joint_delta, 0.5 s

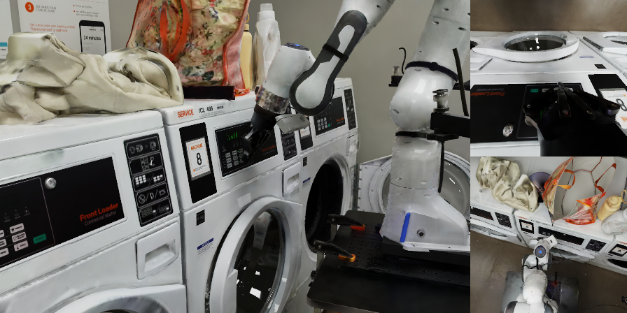R joints -10 -17 7 -166 -9 175 16, 445 -22 -148, 41 -8 -91, 19 98 0, 0. Camera 25 1133 146, 36 -91 -23, -93 -37 0

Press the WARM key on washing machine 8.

R480548512532488514505501
